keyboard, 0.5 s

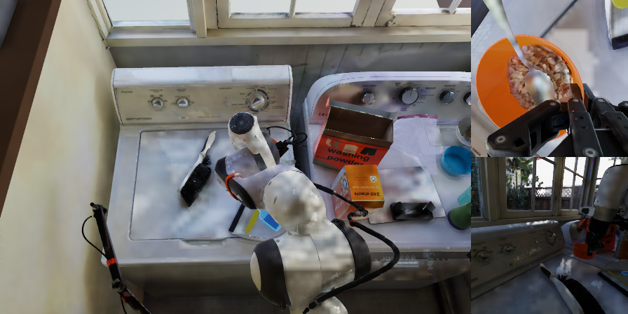R 62 1144 598, 14 97 18, -70 23 -68, 3. Camera 1239, 0 88 47, 100 0 0

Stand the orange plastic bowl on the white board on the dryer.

> x3
